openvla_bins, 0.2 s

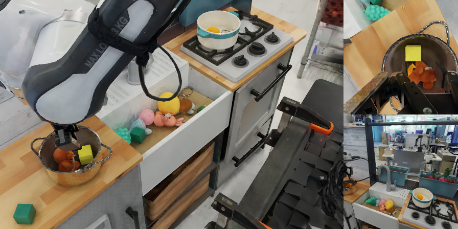R -198 47 743, 9 54 84, 28 79 -54, 41. Camera 823, 0 -69 -72

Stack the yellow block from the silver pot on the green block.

128 134 141 128 127 126 119
